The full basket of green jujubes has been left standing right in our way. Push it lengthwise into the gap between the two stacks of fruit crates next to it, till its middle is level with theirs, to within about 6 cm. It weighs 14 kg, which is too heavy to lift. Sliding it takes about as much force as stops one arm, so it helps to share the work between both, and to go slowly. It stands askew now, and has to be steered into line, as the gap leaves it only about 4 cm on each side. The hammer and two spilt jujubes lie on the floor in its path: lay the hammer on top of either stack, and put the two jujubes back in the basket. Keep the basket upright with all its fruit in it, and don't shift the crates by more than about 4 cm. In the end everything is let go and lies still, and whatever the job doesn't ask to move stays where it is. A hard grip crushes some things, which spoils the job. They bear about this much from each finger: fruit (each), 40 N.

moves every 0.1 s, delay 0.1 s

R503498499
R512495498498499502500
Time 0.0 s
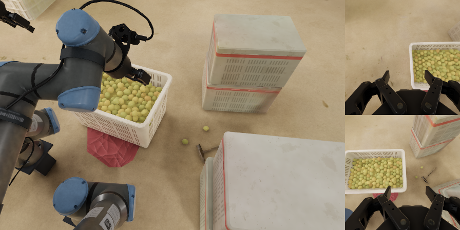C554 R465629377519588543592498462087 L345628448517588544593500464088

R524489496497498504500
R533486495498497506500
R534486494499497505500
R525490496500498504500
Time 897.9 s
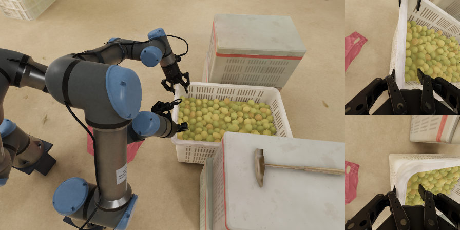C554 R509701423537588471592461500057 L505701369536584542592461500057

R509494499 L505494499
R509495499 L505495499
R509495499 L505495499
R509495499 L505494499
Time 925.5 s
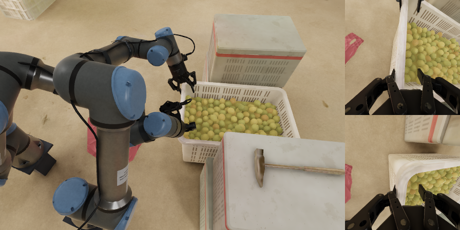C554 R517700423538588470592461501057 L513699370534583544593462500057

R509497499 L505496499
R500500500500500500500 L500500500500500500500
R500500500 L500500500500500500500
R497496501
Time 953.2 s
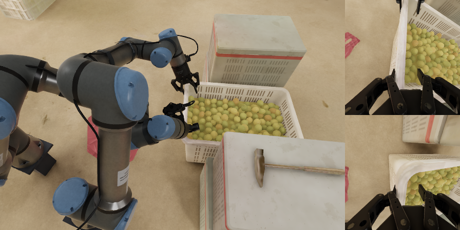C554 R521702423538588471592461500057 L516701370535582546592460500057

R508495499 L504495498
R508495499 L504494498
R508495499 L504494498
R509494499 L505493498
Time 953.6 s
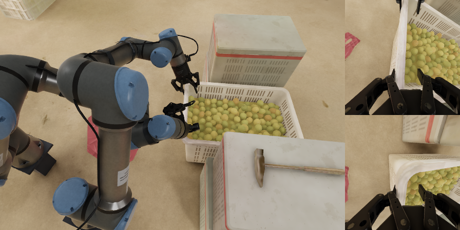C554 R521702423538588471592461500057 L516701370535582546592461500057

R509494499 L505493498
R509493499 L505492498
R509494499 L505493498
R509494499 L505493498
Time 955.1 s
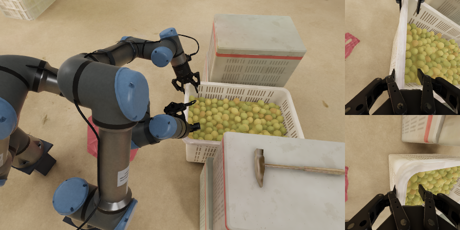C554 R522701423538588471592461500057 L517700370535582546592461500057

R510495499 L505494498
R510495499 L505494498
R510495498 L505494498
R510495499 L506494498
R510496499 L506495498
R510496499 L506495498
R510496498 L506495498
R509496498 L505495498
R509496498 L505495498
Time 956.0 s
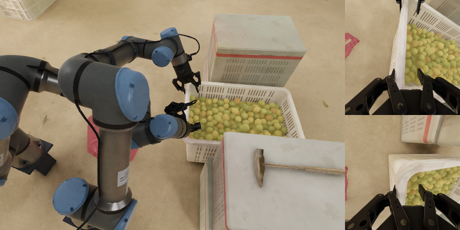C554 R522701423538588471592461500057 L518700370535582546592461500057

R510495499 L505494498
R500500500500500500500 L500500500500500500500
hold
R496498501 L498500500
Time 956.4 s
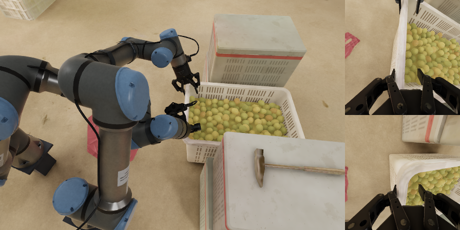C554 R522702423537588470592461500056 L518701370534582545592462500057

R499496501 L495499500
R499496500 L495499500
L497498500
hold
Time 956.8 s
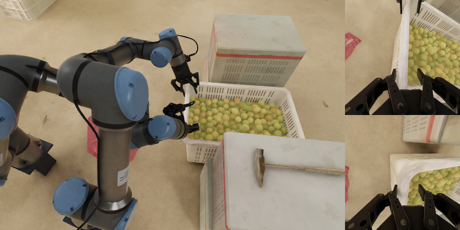C554 R521701423537588470592461500056 L516701370534582546592462500056

hold
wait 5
R502501501500500499500 L501501500500500498500
R503502501500501498500 L502502500501500497500
R505502501 L503503500
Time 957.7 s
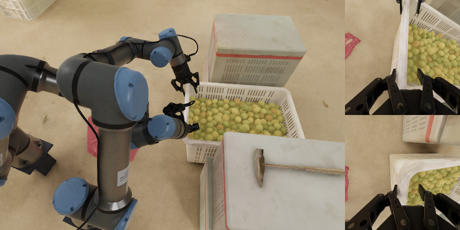C554 R521701423538588471592461500056 L516701370535582546592461500056

R504504500 L503505500
R504502500 L502504499
R504501501 L502502498
R503500501 L502500498
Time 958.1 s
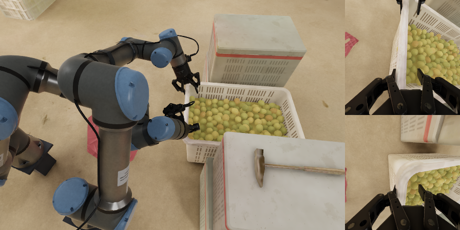C554 R522702423539587470591459499056 L517701370536581547591459500056

R504500500 L502499498
R505499500 L502500499
R505499500 L502500499
R506498500 L503499499
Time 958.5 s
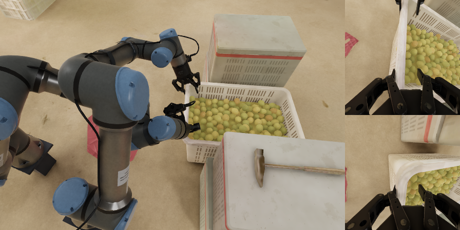C554 R522702423538587470592460500056 L518700370536581547591459500056

R507497500 L503498498
R507497500 L503497498
R507497500 L503497498
R508496500 L504496498
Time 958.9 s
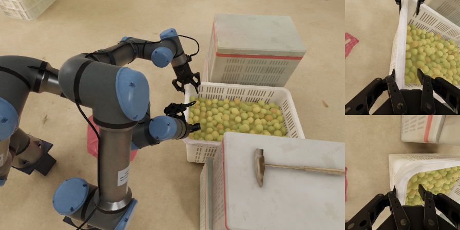C554 R522702423538588470592460500057 L518700370535581547592460500057

R508496500 L504496498
R508495500 L504495498
R508495500 L504495498
R508495499 L504495498
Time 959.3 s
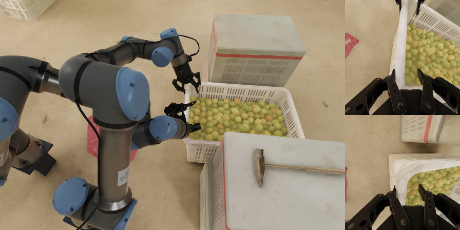C554 R522701423538588470592460500057 L518700370535581547592461500057

R509494499 L505494498
R508495499 L505495498
R509494499 L505494498
R508495499 L504495498
R508494499 L505494498
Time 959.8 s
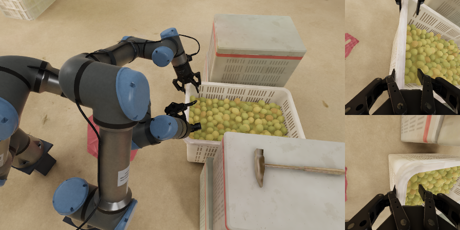C554 R523701423538588470592460500057 L518700370535581547592461500057

R508495499 L504495498
R508495499 L505495498
R508495499 L505495498
R508495499 L505495498
R509496499 L505495498
R508496499 L505496498
R509496499 L505496498
R508496499 L505496498
R509496499 L505496498
R508497499 L505496497
R509497499 L505496497
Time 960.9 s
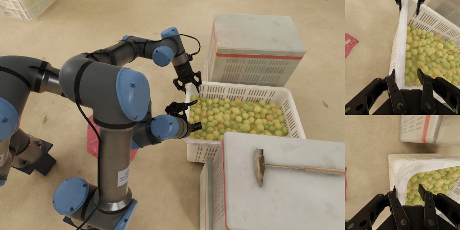C554 R523700423538588470592460500057 L519699370535581547592461500057

R508497499 L505497497
R509496499 L505496498
R509496499 L505496498
R509496499 L505496498
R509497499 L505497498
R509497499 L505497498
R509497499 L505497498
R509496499 L505496498
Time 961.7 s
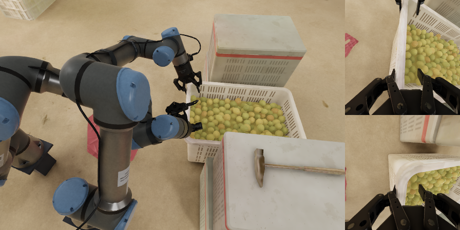C554 R524701423538588470592461500057 L519699370535581547592461500057

R500500500500500500500 L500500500500500500500
R500500500 L500500500
L496499500
L497499500
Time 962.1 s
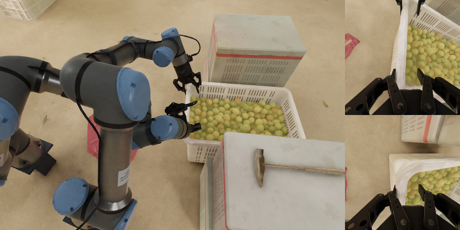C554 R523702423537588470592461500056 L518700370534581547592461500056

L496501500
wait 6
R500500500499500499500 L501502500
R501500500 L502504500
L503505500
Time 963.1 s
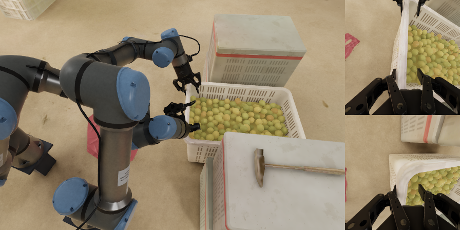C554 R523702423538587470592460500056 L517700370535581547592461500056

R502501500 L503505500
R502501500 L503503500
R503500500 L503501500
R503499499 L503499499
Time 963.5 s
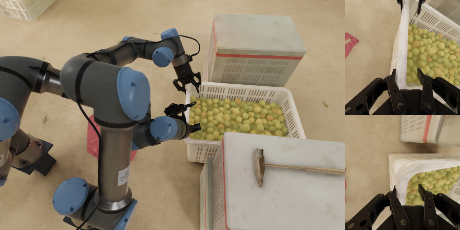C554 R523702423538587470592460500056 L518701370535581547592461500056

R504498499 L502499499
R505498499 L502499499
R505497499 L502499499
R506497499 L503498499
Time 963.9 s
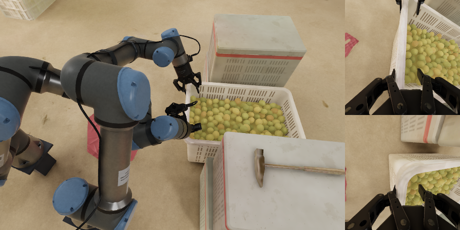C554 R523702423538588470592461500056 L518701370535581547592461500056

R507496499 L503497499
R507496499 L503497499
R507495499 L503496499
R507495499 L504496499
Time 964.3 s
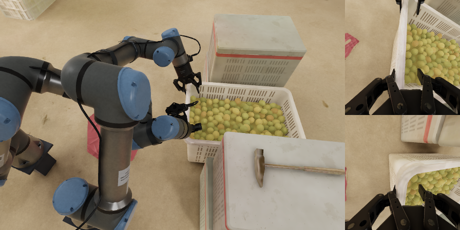C554 R523702423537588469592461500057 L519701370534582547592462500057

R508494499 L504495499
R508494499 L504495499
R508493498 L504494499
R508493498 L505494499
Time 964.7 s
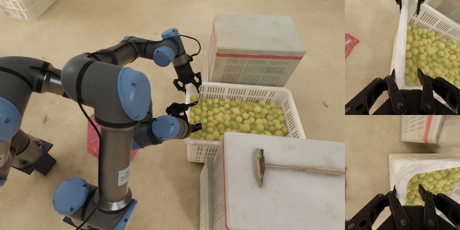C554 R523702423537588469592461500057 L519701370534582547593462500057

R509493499 L505493499
R509493498 L505493499
R509493498 L505493498
R509493498 L505493498
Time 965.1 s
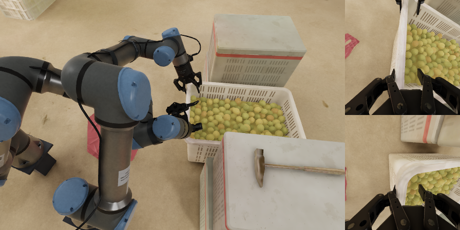C554 R524701424537588469592461500057 L519700370533582547593462500057

R509492498 L505493498
R508493498 L505494498
R509493498 L505494498
R508494498 L505495498
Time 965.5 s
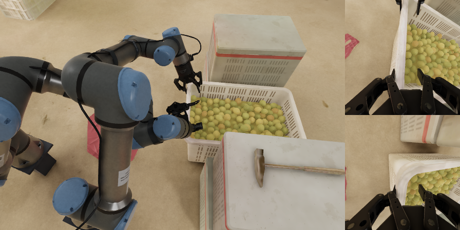C554 R524701424537588469592461500057 L519700370533582547593462500057

R508494498 L505495498
R508495498 L505495498
R508495498 L505495498
R509495498 L505495498
R509495498 L505495498
R509495498 L505495498
R509495498 L505495498
R509495498 L506495498
R509495498 L506495498
R509495498 L506495498
R500500500500500500500 L500500500500500500500
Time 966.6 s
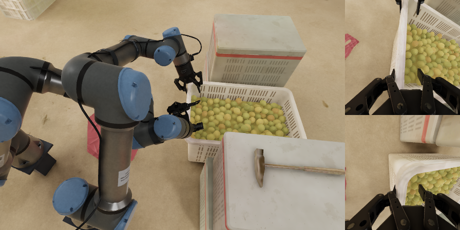C554 R524701423537588469592461500056 L519700370533582547593463500057

R500500500 L500500500
R498500500 L499495500
R500498500 L498496500
L497500500
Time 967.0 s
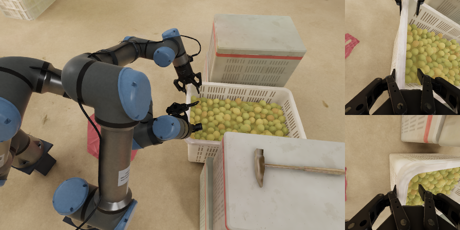C554 R524702423537588469592461500056 L518701370533582547593462500056

hold
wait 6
R501499500500500499500 L500502500500500499500
R502499500501500498500 L501503500500500497500
R502499500 L501504500
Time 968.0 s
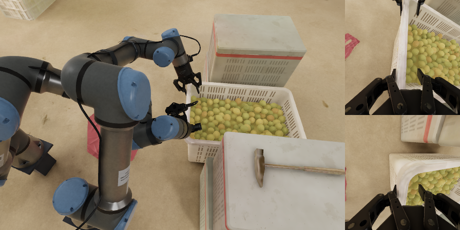C554 R524702423538587470592460500056 L518701370534581547592461500056

R502500500 L501505499
R502499500 L501502499
R503499500 L502500499
R503498500 L502498499
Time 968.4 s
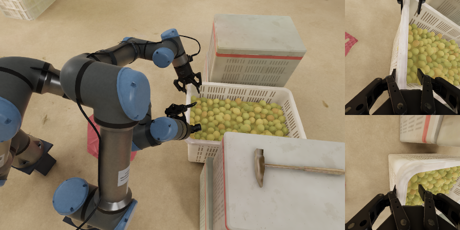C554 R524702423539587470591460500056 L519702370536581547592460500056

R504498500 L502498499
R505498500 L502497499
R506497500 L502497499
R506497500 L502497499
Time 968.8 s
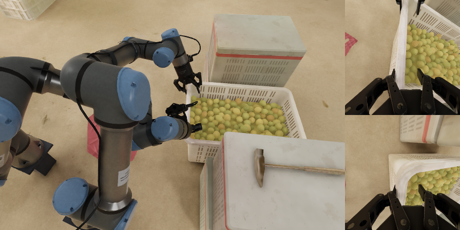C554 R524702423538588470592460500056 L519701370535581547592460500056

R507496500 L502497499
R507496500 L503496498
R507496500 L503496498
R508495500 L503495499
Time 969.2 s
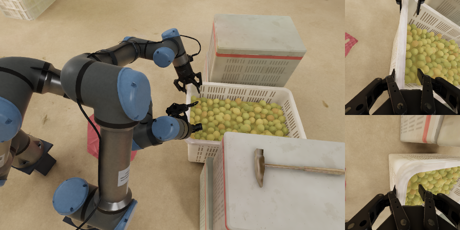C554 R524702423538588470592460500056 L519701370535581547592461500057

R508494499 L503495499
R508494499 L503494498
R509494500 L504494498
R509493499 L504493498
R509493499 L504493498
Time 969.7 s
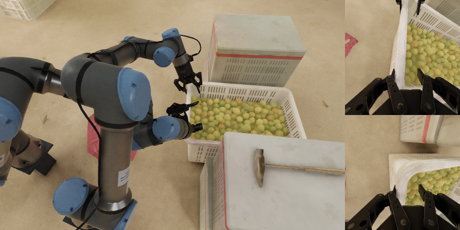C554 R524701423538588470592461500057 L519701370534581547592461500057

R509493499 L504493498
R509493499 L504493498
R509493499 L504493498
R509493499 L504493498
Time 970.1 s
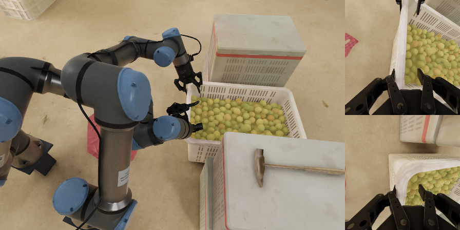C554 R524701423538588470592461500057 L520700370534581547592461500057

R509493499 L504493498
R509493499 L504493498
R509494499 L504494498
R509494499 L505494498
R509494499 L505494498
R509494499 L505494498
R509494499 L505494498
R510494499 L505494498
R510494499 L505494498
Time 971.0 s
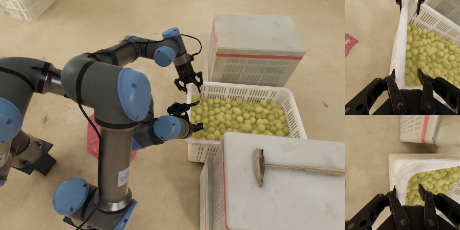C554 R525701423538588470592461500057 L520700370534581547592461500057

R510495499 L505494498
R510495499 L505495498
R510495499 L505495498
R509495499 L505495497
R500500500500500500500 L500500500500500500500
R500500500 L500500500
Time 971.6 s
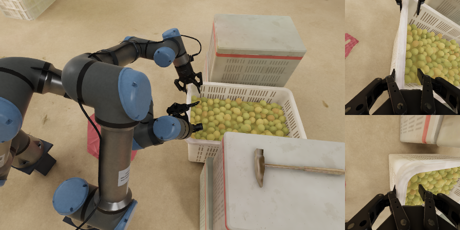C554 R524701423538588470592461500057 L519701370534582547593462500056

R501504502 L496497500
R498502502 L497495500
R496502501 L496497500
R496502501 L500498500
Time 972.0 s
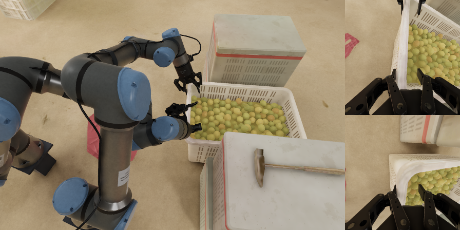C554 R524702424538588470592461500056 L518701370534581547592462500056

hold
hold
hold
hold
hold
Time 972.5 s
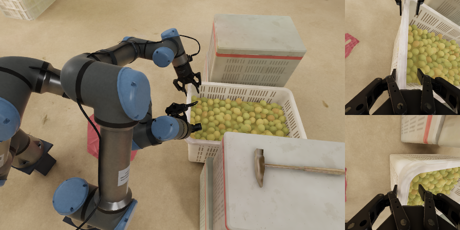C554 R523702424538588470592461500056 L518701370534581547592461500056

hold
R502500500 L500501501
R504500500500500498500 L501503501500500498500
R505500500 L502504501
R505500500 L502505500
R503500500 L502504500
R504500500 L502501500
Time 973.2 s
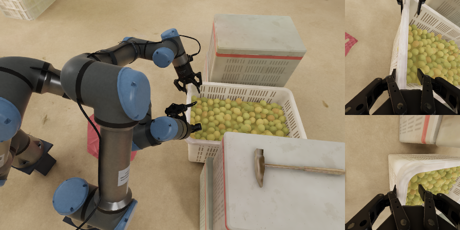C554 R524702424539587470591459500056 L519701370536581547592460500056

R504500500 L502499500
R505499499 L502499500
R505498499 L503498500
R506498499 L503498500
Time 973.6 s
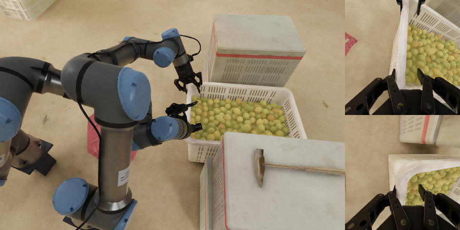C554 R525702424539587470592460500056 L519701370536581547592460500056

R507497499 L502499499
R507497499 L503498499
R508496499 L503498499
R508496499 L503497499
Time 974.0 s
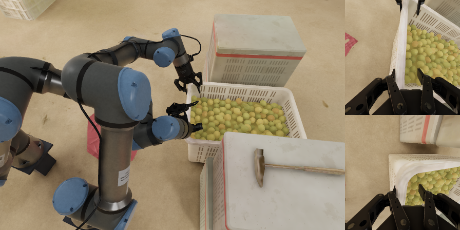C554 R525702424538587470592460500057 L520701370535581547592460500057

R508495499 L503497499
R508495499 L504496499
R509495499 L504496499
R509494499 L504495499
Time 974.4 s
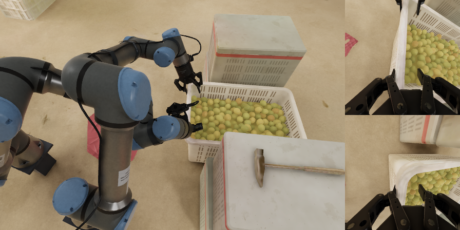C554 R525702424538587470592460500057 L520701370535581547592461500057

R509494499 L504495499
R510493499 L505494499
R510493499 L505494499
R509493499 L505494499
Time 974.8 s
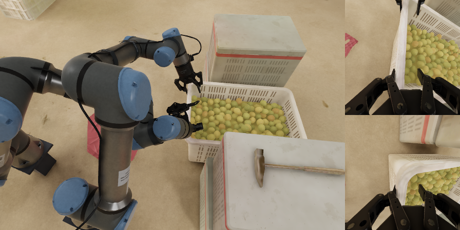C554 R525701424538587470592460500057 L520700370534581547592461500057

R509493499 L505494499
R509494498 L504495499
R509494498 L504495498
R509495498 L504495498
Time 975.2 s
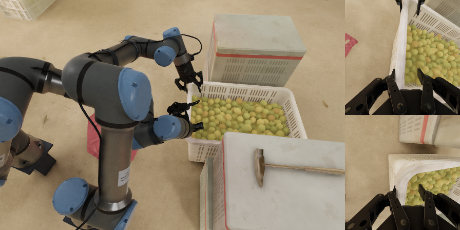C554 R525701424538588470592460500057 L520700371534581547592461500057

R509495498 L504495498
R509494498 L505495498
R510494498 L505495499
R509495498 L505496499
R510495498 L505496498
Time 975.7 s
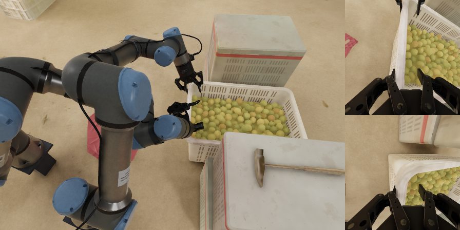C554 R526701424538588470592460500057 L521700370534581547592461500057

R509495498 L505496498
R510495498 L505496498
R510495498 L505496498
R510495498 L505496499
R509496498 L504497498
R509496498 L505497498
R510496498 L505496498
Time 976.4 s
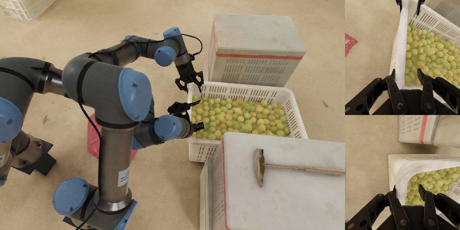C554 R526701424538588470592460500057 L521699370534581547592461500057

R510496498 L505496498
R510495498 L505496498
R510495498 L505496498
R510495499 L505496499
R510496498 L505496499
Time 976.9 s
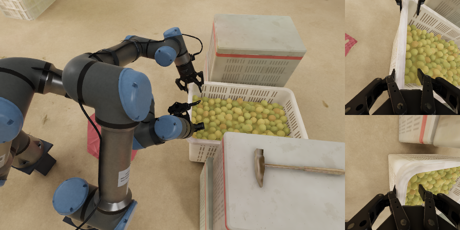C554 R526701424538588470592460500057 L521699370534581547592461500057

R510496498 L505496498
R510496498 L505496498
R510496498 L505496498
R510495498 L506496498
R510496498 L506496498
R510496498 L506497498
R510496499 L505496499
R510495498 L505496499
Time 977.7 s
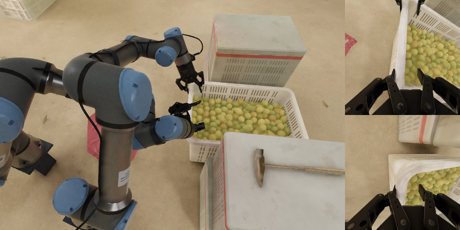C554 R527701424538588470592460500057 L522700370534581547592461500057

R510495499 L505496499
R509495498 L505496498
R510494498 L505495498
R510495498 L505495498
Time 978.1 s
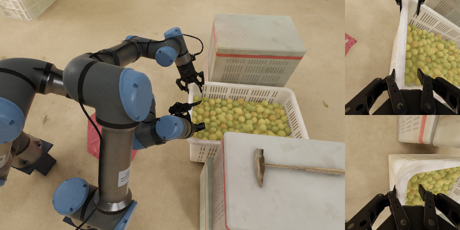C554 R527701424538588470592460500057 L522700370534581547592461500057

R510495498 L505496498
R510495498 L505496498
R510495498 L505496498
R510495498 L505496498
R510495498 L505496498
R510495498 L505496498
R510495498 L505496498
R509495498 L505496498
R509495498 L505496498
R509496498 L504496498
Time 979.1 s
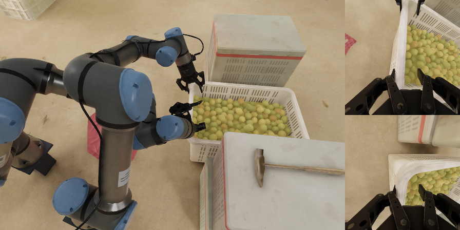C554 R527701423538588470592460500057 L523699370534581547592461500057

R509495498 L504496498
R509495499 L504496499
R509495499 L504496499
R509495498 L504496499
R509495498 L504496499
R509495498 L504496499
R509495498 L504496498
R509495498 L504496498
R509495498 L504496499
R509495499 L504496499
R510495499 L505496499
R509495498 L505496498
R510495498 L505496498
R510495498 L505496498
R510495498 L505496498
R510496498 L505496498
R510495498 L505496498
R510495498 L506496499
R510495498 L505496499
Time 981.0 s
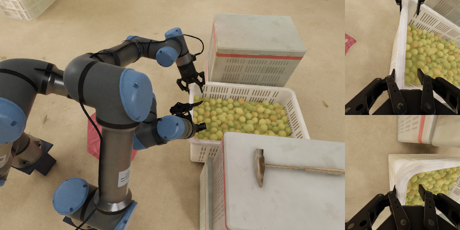C554 R528701423538588470592460500057 L523700370534581547592461500057

R510496498 L505496498
R500500500500500500500 L500500500500500500500
R500500500 L500500500
R500495500 L496501500
